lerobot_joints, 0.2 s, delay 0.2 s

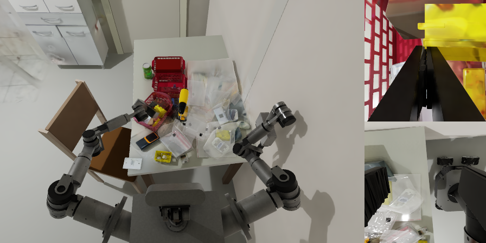R joints 155 -93 -37 -113 -75 148 14, 340 -443 229, -5 1 -100, -100 1 5, 72. L joints 15 80 -17 -46 -59 50 -20, 671 146 73, 50 -18 -85, -61 -77 -18, 1. Camera -148 -11 1242, 53 -3 -85, -4 -100 1
{"right_j1.pos": 155.4, "right_j2.pos": -92.7, "right_j3.pos": -37.1, "right_j4.pos": -113.3, "right_j5.pos": -75.0, "right_j6.pos": 148.3, "right_j7.pos": 13.9, "right_grip.pos": 100, "left_j1.pos": 15.2, "left_j2.pos": 79.7, "left_j3.pos": -17.3, "left_j4.pos": -45.7, "left_j5.pos": -58.8, "left_j6.pos": 50.0, "left_j7.pos": -20.5, "left_grip.pos": 1}

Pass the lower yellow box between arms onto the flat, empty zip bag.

{"right_j1.pos": 155.4, "right_j2.pos": -92.7, "right_j3.pos": -37.1, "right_j4.pos": -113.3, "right_j5.pos": -75.0, "right_j6.pos": 148.3, "right_j7.pos": 13.9, "right_grip.pos": 100, "left_j1.pos": 13.4, "left_j2.pos": 71.8, "left_j3.pos": -24.6, "left_j4.pos": -60.0, "left_j5.pos": -57.1, "left_j6.pos": 61.8, "left_j7.pos": -22.2, "left_grip.pos": 0}
